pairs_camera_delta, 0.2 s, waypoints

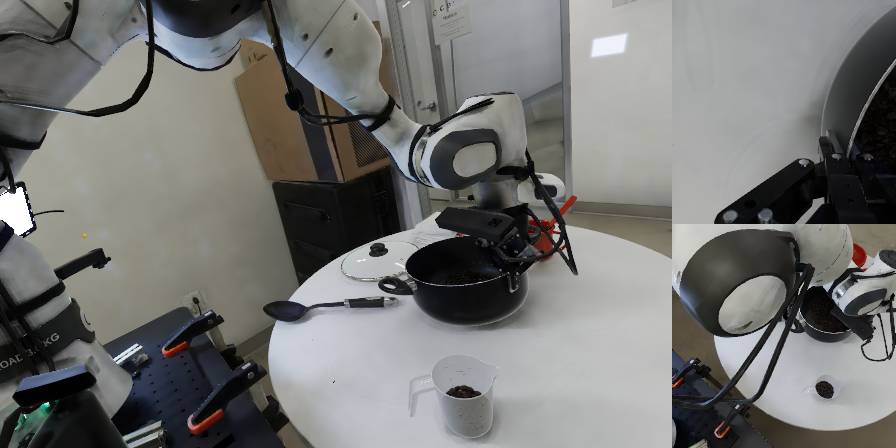R 326 112 628, 25 91 32, -44 -18 88, 4. Camera 474, -24 -92 -32

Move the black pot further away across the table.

position x=+3 y=+11 z=+2 rotation rx=-0.3 ry=-0.9 rz=+0.3 grip=-4
